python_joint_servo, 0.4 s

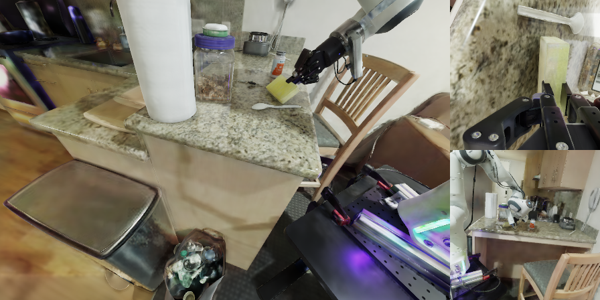R joints -37 -2 28 -140 63 122 -41, 496 87 53, 18 72 -67, 14 65 75, 13. Camera 100 570 238, 64 -38 -66, -47 -88 6
arm.servo_j([-0.642, -0.026, 0.493, -2.436, 1.108, 2.130, -0.721])
arm.gripper.move(0.013)

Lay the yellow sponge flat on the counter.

arm.servo_j([-0.648, 0.004, 0.484, -2.435, 1.166, 2.107, -0.751])
arm.gripper.move(0.053)
